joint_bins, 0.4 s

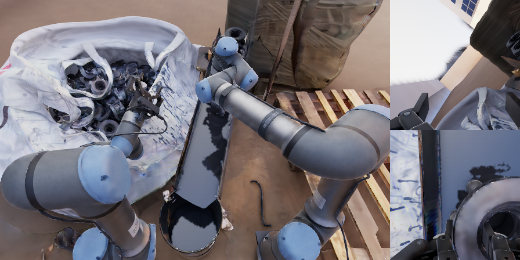R joints -56 -103 -85 -66 86 47, 627 -99 493, 27 10 -96, -22 -96 -17, 35. L joints -85 -97 -131 63 67 44, 550 160 649, 93 -29 23, -1 -65 -76, 88. Camera -123 -14 1148, 63 0 -78, -2 -100 -2

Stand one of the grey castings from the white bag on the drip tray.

133 121 138 114 119 133 1 128 128 128 128 128 128 255
